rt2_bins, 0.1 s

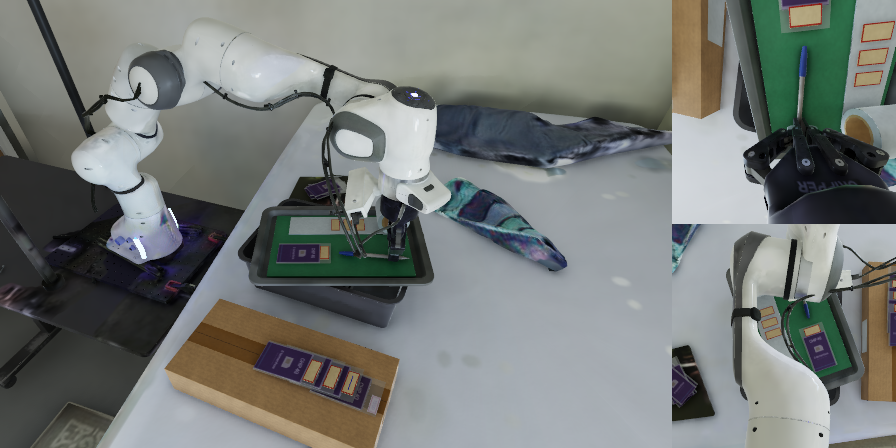R 728 -64 137, -1 0 -100, -23 97 1, 7. Camera 805 -671 714, -25 73 -64, 95 32 0

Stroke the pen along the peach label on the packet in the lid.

0 128 128 128 128 128 129 246
